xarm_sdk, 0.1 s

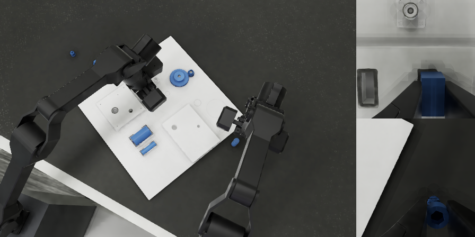R 457 -292 45, 17 -2 -99, -9 -100 0, 9. L 489 43 33, 18 -11 -98, -51 -86 0, 9. Camera 185 -180 897, 27 11 -96, 34 -94 -1
right.set_servo_cartesian([457.2, -292.4, 44.6, 179.8, -9.6, -5.2])
right.set_gripper_position(88)
left.set_servo_cartesian([489.0, 43.4, 32.8, 179.9, -12.3, -30.9])
left.set_gripper_position(90)

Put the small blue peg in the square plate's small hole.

right.set_servo_cartesian([457.4, -292.5, 49.7, 179.9, -9.7, -5.2])
right.set_gripper_position(32)
left.set_gripper_position(24)
